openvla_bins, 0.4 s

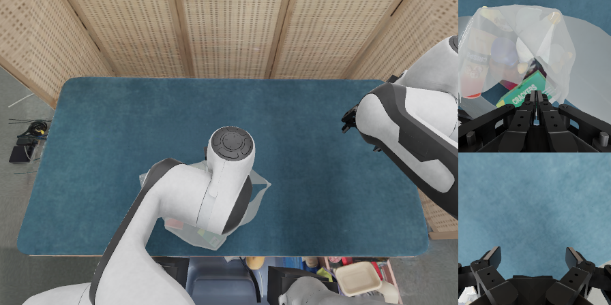R 357 -37 670, -1 36 93, 81 55 -20, 85. L -8 110 702, -4 39 92, 98 -16 11, 2. Camera 881, 1 -35 -94

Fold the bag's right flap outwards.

128 128 128 128 128 128 255 169 118 148 132 131 128 0
